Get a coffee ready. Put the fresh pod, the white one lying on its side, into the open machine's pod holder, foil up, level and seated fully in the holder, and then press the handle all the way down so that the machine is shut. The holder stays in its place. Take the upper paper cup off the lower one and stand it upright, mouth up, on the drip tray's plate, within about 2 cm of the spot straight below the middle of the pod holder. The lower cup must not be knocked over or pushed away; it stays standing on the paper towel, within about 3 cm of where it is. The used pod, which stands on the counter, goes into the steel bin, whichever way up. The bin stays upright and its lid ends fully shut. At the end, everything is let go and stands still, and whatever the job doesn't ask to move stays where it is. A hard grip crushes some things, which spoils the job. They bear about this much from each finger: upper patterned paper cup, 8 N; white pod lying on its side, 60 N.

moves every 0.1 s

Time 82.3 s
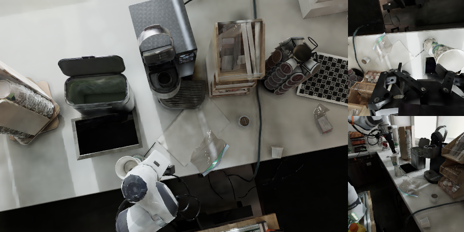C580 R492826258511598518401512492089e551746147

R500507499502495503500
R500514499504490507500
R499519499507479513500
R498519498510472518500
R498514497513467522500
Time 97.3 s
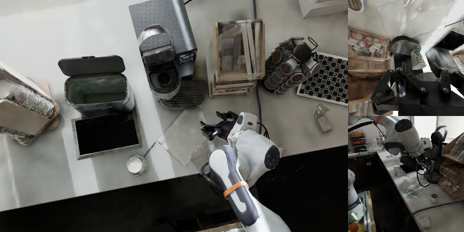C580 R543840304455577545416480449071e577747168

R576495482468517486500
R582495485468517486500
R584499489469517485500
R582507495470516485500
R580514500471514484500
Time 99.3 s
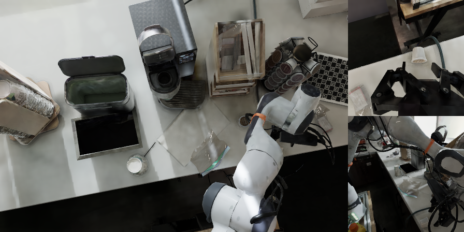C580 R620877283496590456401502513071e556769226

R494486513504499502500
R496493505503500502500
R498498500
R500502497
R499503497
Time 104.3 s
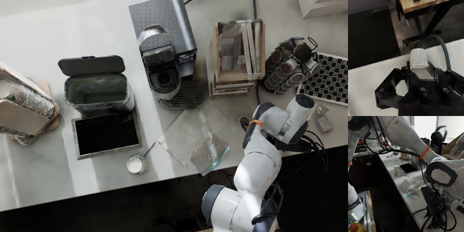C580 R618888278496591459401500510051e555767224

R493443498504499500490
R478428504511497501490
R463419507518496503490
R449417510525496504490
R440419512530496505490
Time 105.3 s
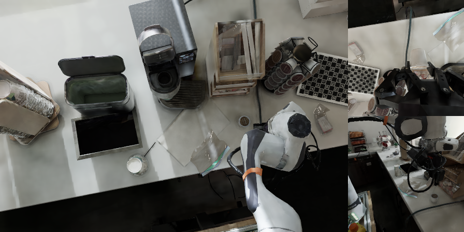C580 R595841296497599512400498497051e565745177

R432426512532494505490e527505419
R432431511530495504490
R433436511529495502490
R431442510527496502490
R429446509525496502490
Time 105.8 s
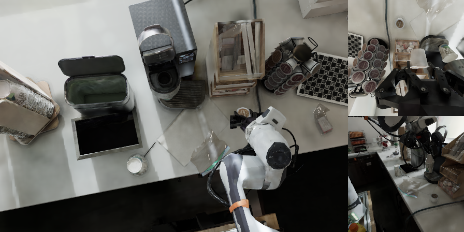C580 R566815307490585552401496487051e571746157

R426452509522496501490
R424456509520497501490
R422460510519497501490
R421462511518497501490
R422467515516498501490
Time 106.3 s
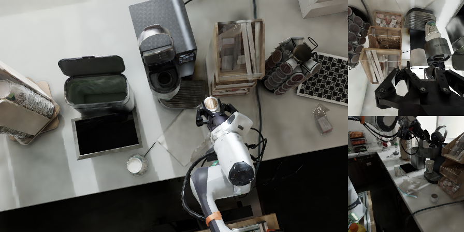C580 R536799313484568571402498481051e567745156

R424471521515498501490
R433481529511499500490
R442487536509500499490
R452495544506501499490
R457500550505501499490
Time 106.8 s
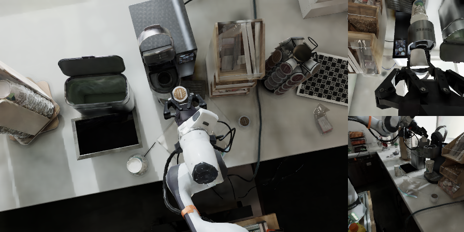C580 R511796322482559579402499478051e558744166

R462507552503501499490
R464510552
R470513544
R475513536
R484505523
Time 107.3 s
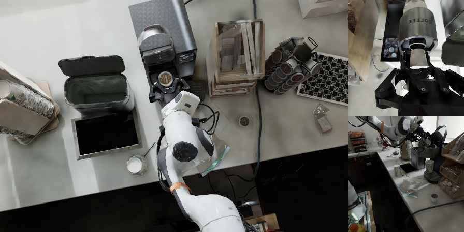C580 R500805337482559579402500478051e550745183

R491496514
R496488507
R497484503
R497484501
R497486500
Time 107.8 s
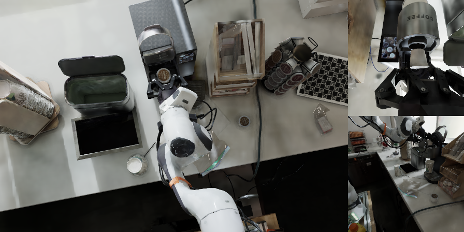C580 R499806340482558579402500478051e549746187

R498489499
R500493498
R501496498
R502498497
R502499497
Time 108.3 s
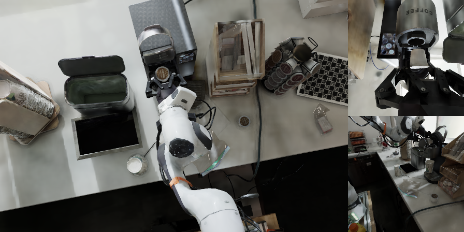C580 R498803340482557580402500478051e549746187

R502500497
R502501497
R501502498
R500502498
R500502498
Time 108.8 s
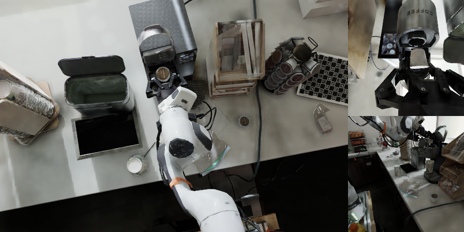C580 R499803340483557580402500479051e549746186

R500502498
R500502498
R500501498
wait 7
R500503504
R500505508
R500510508
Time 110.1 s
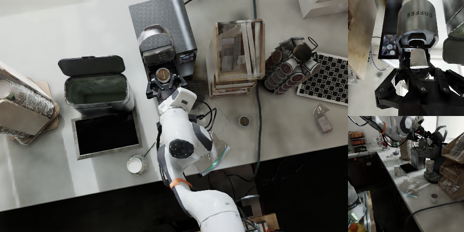C580 R499804339483558580402501479051e549746186

R500514508
R500517508
R500518508
R500519509
R500521509
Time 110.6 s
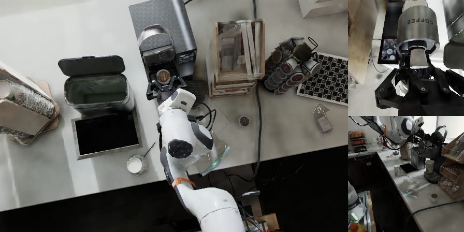C580 R499809339484558580402501479051e549746188

R500522509
R500524508
R499524508
R499524508
R499524508
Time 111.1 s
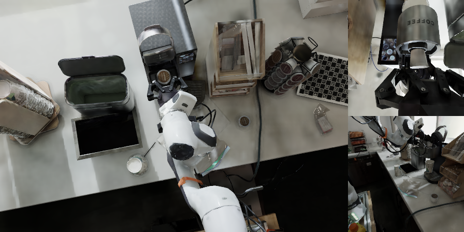C580 R499809339483556581402501479051e549746189

R499524508
R499524508498500500514
R499524508498500500514
R499524508497500500514
R498520508498500500507
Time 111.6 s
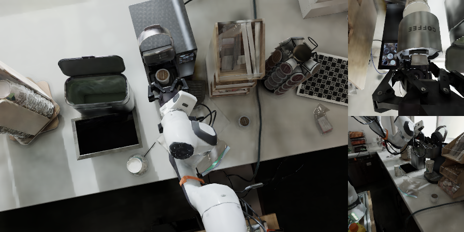C580 R500815340484558580402501480065e549747190

R496508507
R496496507
R497490506
R499490504
R500494501
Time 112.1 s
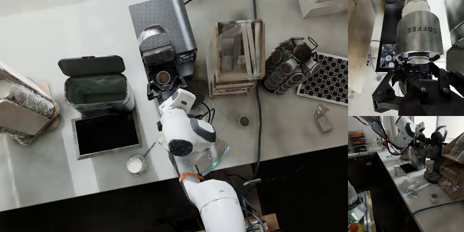C580 R499815342483557580402500479064e548748193

hold
hold
hold
hold
hold
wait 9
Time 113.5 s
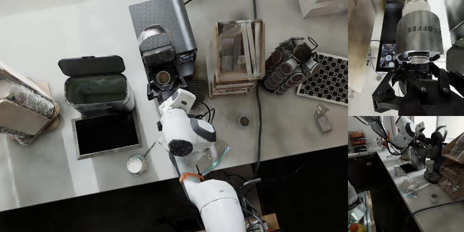C580 R499815341483557580402500479064e548748193

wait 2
R501491496
R502482492
R503459487500500500460
R504439482500500500460
R504421479500501499460
R504411476500502498460
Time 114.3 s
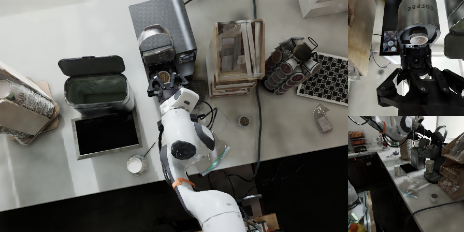C580 R500797339483554582402498481037e550745185

R501411488500502498460
R499414502500501498468
R492426527499500498477
R487437548499500498487
R482454565
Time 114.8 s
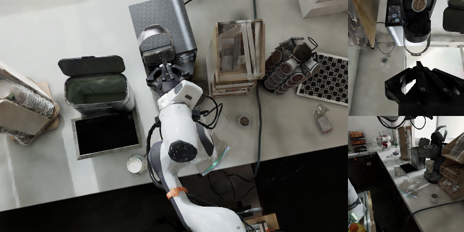C580 R501764341486552584401499484000e551745180

R477468576499500499500
R475488576
R474500572
R475509564
R477511558
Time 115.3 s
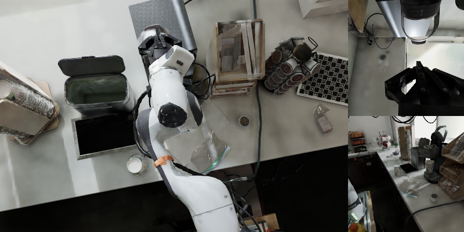C580 R496761362487552584401500485000e542751200

R478512554
R479513552
R481518549
R483523546498498499500
R487528535495498499500
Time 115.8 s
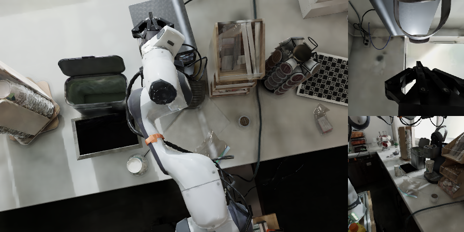C580 R490768377488553584401500485000e536761215

R490531526492498499500
R493528516491498499500
R494524510490497499500
R494524507489497499500
R494526505489497499500
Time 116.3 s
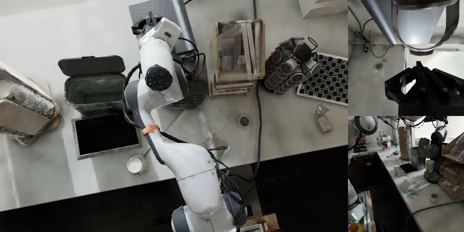C580 R490778381490562578401501486000e534768222

R494527504490497500500
R494528502492497500500
R495522498494497501500
R497516492495497501500
R498509486496497501500
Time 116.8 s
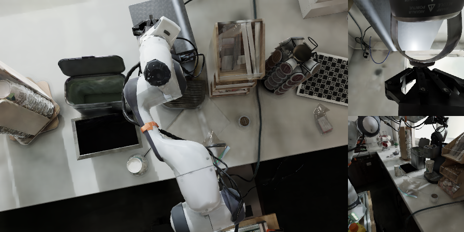C580 R490785381491566575401502486000e533770224

R500506481496497501500
R502506475496497501500e513477480
R503507470495497501500e515474476
R504509465494497500500
R506511461494498500500
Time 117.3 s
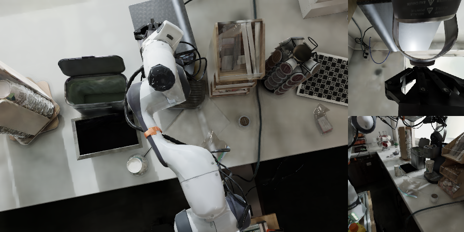C580 R491783377489566574401500485000e536765220

R507514456493498499500
R509518451493498499500
R510522446493499499500
R511524443493499499500
R512529439492499499500
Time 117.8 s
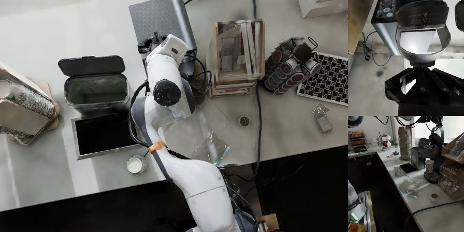C580 R495782364488568572401500484000e541755207

R513534438492499498500
R513538437493499498500
R512540438494499499500
R512542439495499499500
R512541441496500499500
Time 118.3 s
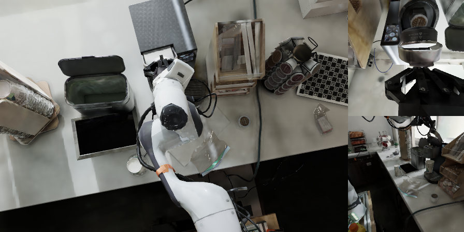C580 R499790346489571569401500484000e546748191

R511540445497500499500
R510535448
R509530455
R508527461
R506524469
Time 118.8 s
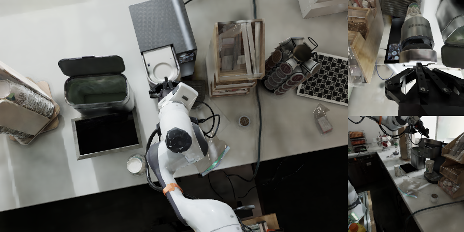C580 R502801332489573568401500484000e550744180

R505523475
R504519482
R503516487
R502513492
R501511494
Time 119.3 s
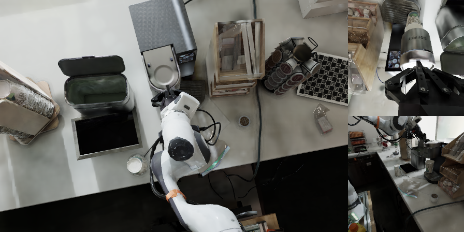C580 R503808327489573568401500483000e551744177

R500507496
R500505496
R500505496
R500505496
R500505496
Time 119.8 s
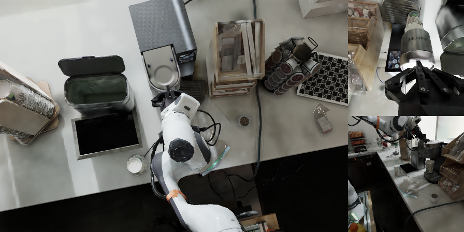C580 R503808327488572568401500483000e551744177

R500505496
R500505496
R500505497
R500505497
R500505498
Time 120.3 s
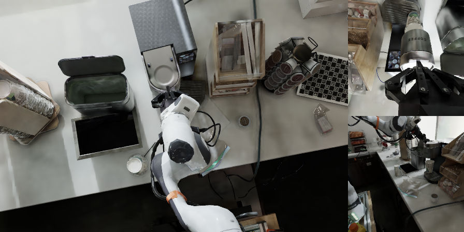C580 R503808327489572568401500483000e551744176

R500504498
R500504499
R500504499
R500504499
R500504499
R500504499
R500504499
R500504499
R503503489
R505501479
R513499471498500500540
R521496466497501500540
R536499468495501500540
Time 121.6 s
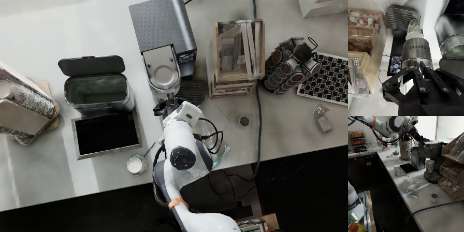C580 R507812319490575566401501484017e553743171

R548497474494502500540
R563500477493501501540
R570505478492501501540
R573509478491501501533
R572512479490501502524
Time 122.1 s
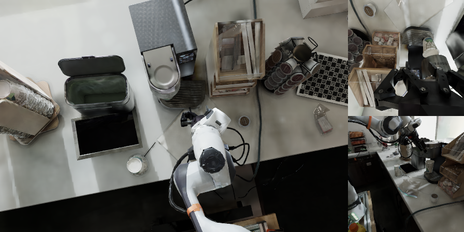C580 R533820310496583556401501490061e559744162

R568517483490501502515
R566521487490501502506
R562528492490501501500
R560534497489501501500
R556542504489502501500
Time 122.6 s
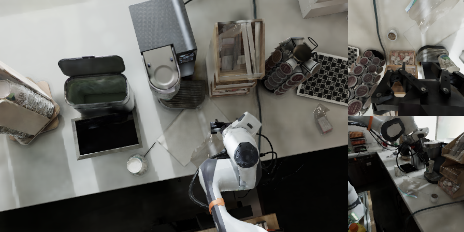C580 R559834301498591541400500495072e562744162

R554548511489502501500
R551554517489502500500
R549558521489502499500
R543553526491502499500
R539549529493502498500
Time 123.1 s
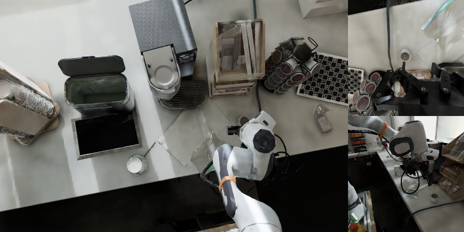C580 R576859298498597524400499499072e561744177

R532538529496501498500
R526529528498500498500
R519513527
R513499526503499499500
R510490526505499499500
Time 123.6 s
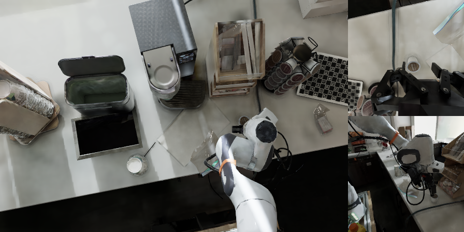C580 R581872299500599516400500501072e557747191

R508486525505499500500
R507486524505499500500
R507486523505499500500
R507489519504499500500
R505494513
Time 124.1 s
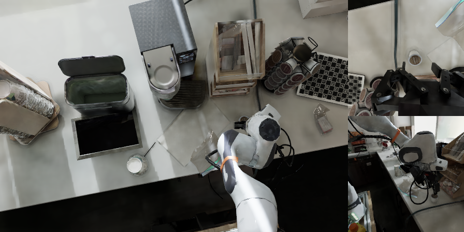C580 R583868304500598520400500500072e557747192

R502499507
R499502502
R498502500
R498501499
hold
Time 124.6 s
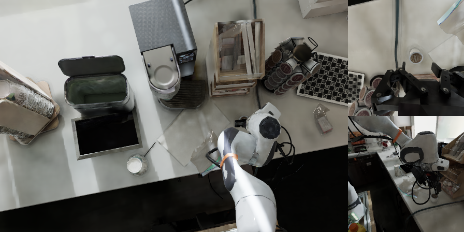C580 R583869305500598520400500500072e557748193

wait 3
R499499499
R499499499
R499499499
R498507501
R498515503
R499524505
R500532506
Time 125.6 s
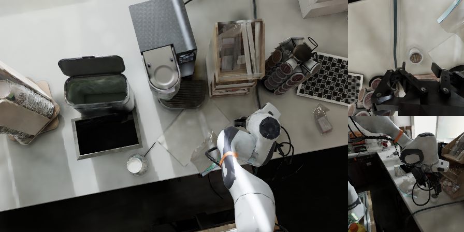C580 R583871306499598521400499501072e556749195

R500536507
R500537507
R501534506
R502531506
R503521505
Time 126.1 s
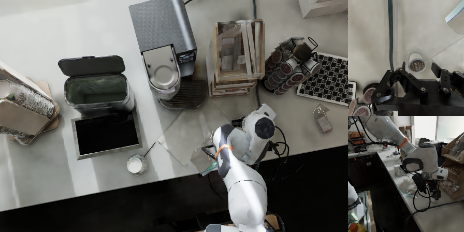C580 R582882307499598521400499501072e554752203

R503512505
R503506505
R502502505
R502502504500499500460
R501502503500499500460
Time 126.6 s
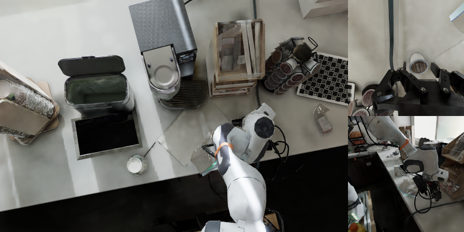C580 R583884308500598521400500500068e553753205

R501503501500500500460
R500503500500500500460
R500502500500500499460
R500502499500500499460
R500502499500500499460
